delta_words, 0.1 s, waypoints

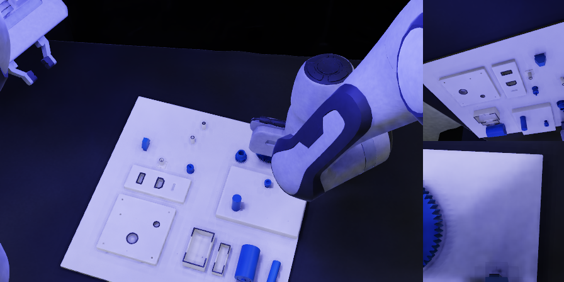R 167 924 534, 0 100 0, 97 0 -26, 27. L -279 717 596, 56 71 -43, 60 0 80, 28. Camera 958, 0 84 54, 100 0 0

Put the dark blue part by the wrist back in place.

R left 13 up 78 near 7 tipaway 0 open 15 L tipaway 0 open 2
